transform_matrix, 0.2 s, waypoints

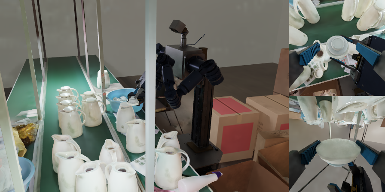R 468 195 285, 62 78 0, -78 62 1, 77. L 456 202 347, 55 -14 -82, -25 -97 0, 81. Camera 950 1741 926, -32 -88 -34, -94 34 0
right matrix: -0.005 -0.783 0.622 0.468 0.006 0.622 0.783 0.195 -1.000 0.008 0.002 0.285; gripper: 0.077
left matrix: 0.797 -0.252 0.549 0.456 -0.209 -0.968 -0.141 0.202 0.567 -0.002 -0.824 0.347; gripper: 0.081

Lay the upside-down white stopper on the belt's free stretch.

right matrix: -0.004 -0.783 0.622 0.467 0.006 0.622 0.783 0.195 -1.000 0.007 0.002 0.285; gripper: 0.037
left matrix: 0.798 -0.254 0.546 0.459 -0.210 -0.967 -0.144 0.202 0.565 0.000 -0.825 0.342; gripper: 0.080
